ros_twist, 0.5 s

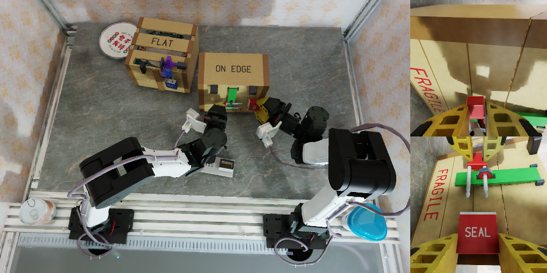R 365 -186 101, 58 81 -13, 23 -1 97, 37. L 357 -61 102, 95 -22 -21, 22 0 98, 15. Camera 10 -29 844, 32 2 -95, 3 -100 -1

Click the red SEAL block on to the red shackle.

right_twist: {linear: {x: 0.001, y: -0.001, z: 0.000}, angular: {x: 0.00, y: 0.00, z: 0.00}}
right_gripper: {position: 0.000}
left_twist: {linear: {x: 0.001, y: 0.001, z: -0.001}, angular: {x: 0.01, y: 0.00, z: 0.02}}
left_gripper: {position: 0.000}
